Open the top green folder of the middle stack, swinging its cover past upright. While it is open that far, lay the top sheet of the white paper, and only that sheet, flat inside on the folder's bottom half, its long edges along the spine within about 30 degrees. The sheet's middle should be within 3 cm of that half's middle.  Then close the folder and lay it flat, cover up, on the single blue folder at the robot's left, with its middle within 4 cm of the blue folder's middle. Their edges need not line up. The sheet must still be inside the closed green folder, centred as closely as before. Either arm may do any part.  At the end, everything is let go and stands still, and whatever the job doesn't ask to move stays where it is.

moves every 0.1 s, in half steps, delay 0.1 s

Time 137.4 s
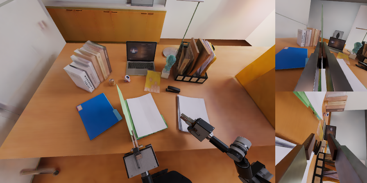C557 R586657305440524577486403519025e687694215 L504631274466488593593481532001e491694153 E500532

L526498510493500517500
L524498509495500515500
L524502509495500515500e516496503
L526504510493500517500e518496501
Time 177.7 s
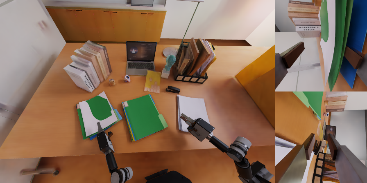C557 R586657305440524577486403519025e687694215 L450667289452520585510598482071e456691157 E500532

L500500500
hold
hold
L497506503486500492500
L494514507472500483500
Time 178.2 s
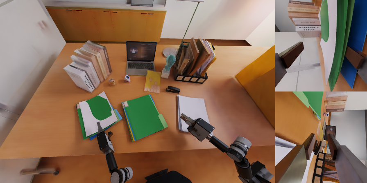C557 R586657305440524577486403519025e687694215 L449668289452526584512597477073e457690159 E500532

L501508504474500484500
L506504495479500487500
L510502486488500492500
L514498481
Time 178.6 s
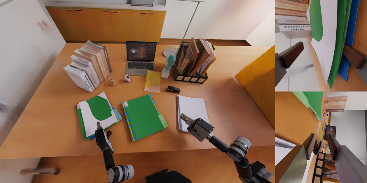C557 R586657305440524577486403519025e687694215 L449670288456544578521590462073e459689166 E500532

L512500481499500498500
L512500481497500497500
L512500481
L511500483498500499500
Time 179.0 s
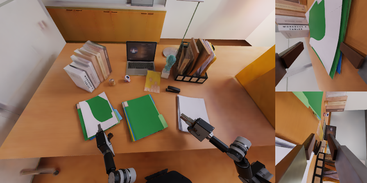C557 R586657305440524577486403519025e687694215 L452670284456545578523589461073e461689166 E500532

L508500488
L507488492496500499500
L504478493495500496500
L506472495
